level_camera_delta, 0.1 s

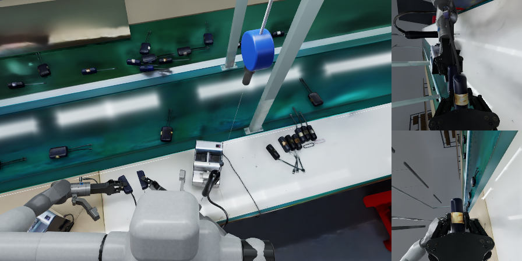R -205 1165 348, -85 -2 53, -6 100 -4, 27. L -287 1149 312, 91 37 19, -31 91 -28, 28. Camera 1296, 2 89 46, 100 -2 0

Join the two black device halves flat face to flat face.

R492496497497498518484 L505490501509511499485
